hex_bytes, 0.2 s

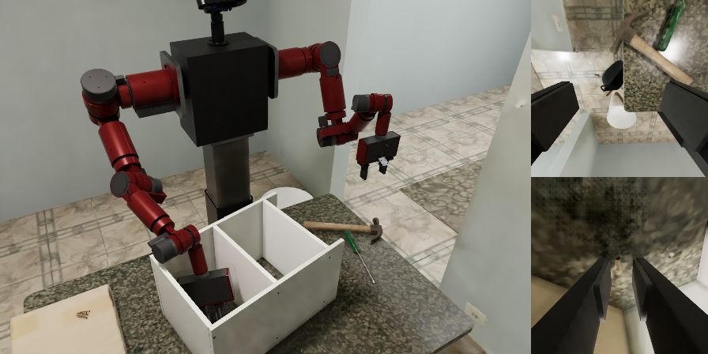R -150 1006 734, 19 94 -28, 98 -16 12, 21. L 396 822 1230, -1 100 -1, -89 -2 -45, 78. Camera 1039, 0 56 83, 100 0 0

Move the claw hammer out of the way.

7FA8127CB800800800BD181B82183D7E67E97793DE
